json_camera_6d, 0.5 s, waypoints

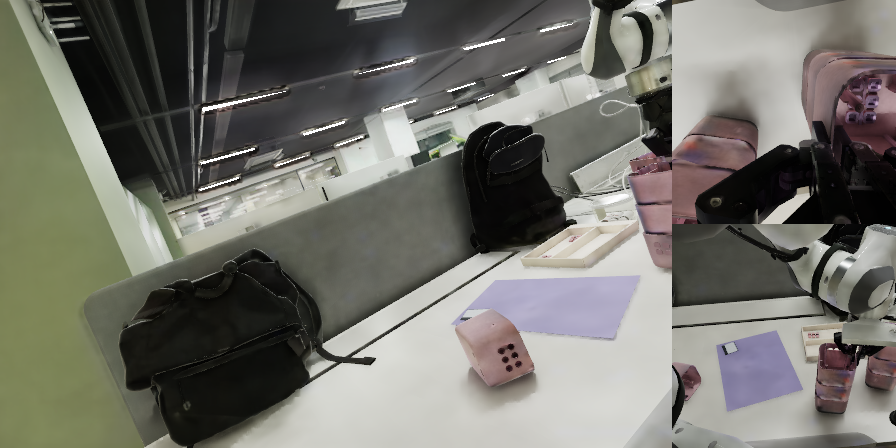R 732 -125 704, 33 94 5, -92 33 -21, 4. Camera 399, -36 -93 -7
{"arm": {"position": [0.732, -0.125, 0.704], "rotation": [0.212, -0.021, -0.977, -0.921, 0.331, -0.207], "gripper": 0.004}}

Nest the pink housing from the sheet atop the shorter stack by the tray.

{"arm": {"position": [0.730, -0.127, 0.703], "rotation": [0.214, -0.016, -0.977, -0.921, 0.331, -0.207], "gripper": 0.030}}
